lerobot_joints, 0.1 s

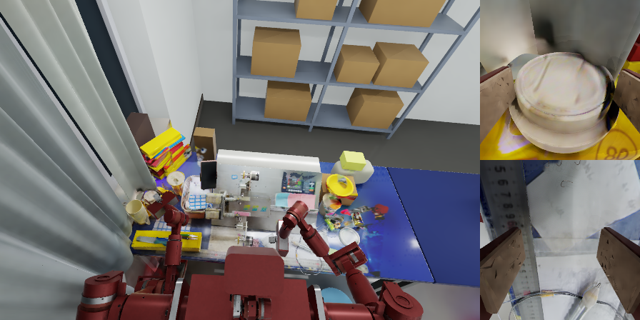R joints 145 -85 -130 -87 43 124 -36, 338 -167 56, 0 1 -100, 100 -6 0, 49. L joints 60 96 85 73 65 -57 119, 560 498 83, 59 74 -33, 78 -62 1, 69. Camera -66 37 1179, 64 0 -77, 4 -100 3
{"right_j1.pos": 144.6, "right_j2.pos": -84.9, "right_j3.pos": -130.2, "right_j4.pos": -87.3, "right_j5.pos": 43.1, "right_j6.pos": 123.7, "right_j7.pos": -35.8, "right_grip.pos": 66, "left_j1.pos": 59.9, "left_j2.pos": 95.9, "left_j3.pos": 85.0, "left_j4.pos": 72.7, "left_j5.pos": 65.1, "left_j6.pos": -57.3, "left_j7.pos": 119.0, "left_grip.pos": 93}

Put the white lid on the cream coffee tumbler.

{"right_j1.pos": 144.6, "right_j2.pos": -84.9, "right_j3.pos": -130.2, "right_j4.pos": -87.3, "right_j5.pos": 43.1, "right_j6.pos": 123.7, "right_j7.pos": -35.8, "right_grip.pos": 65, "left_j1.pos": 61.9, "left_j2.pos": 97.3, "left_j3.pos": 86.1, "left_j4.pos": 75.4, "left_j5.pos": 65.9, "left_j6.pos": -58.6, "left_j7.pos": 119.5, "left_grip.pos": 67}
